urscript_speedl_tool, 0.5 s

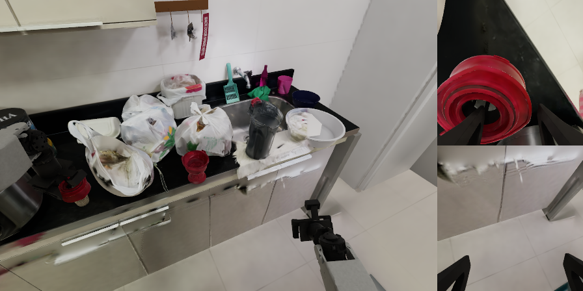R 337 740 439, 5 61 79, 99 -13 4, 89. L -487 564 436, 1 100 1, -22 1 -97, 51. Base. Camera 667, 1 65 76, 100 -1 0

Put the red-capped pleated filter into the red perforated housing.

speedl(in_tool([0.000, 0.000, 0.000, 0.00, 0.00, 0.00]), a=5) # right
rq_move(3) # right
speedl(in_tool([0.001, 0.001, 0.004, -0.01, 0.00, 0.00]), a=5) # left
rq_move(136) # left
set_base([0.000, 0.000, 0.000])
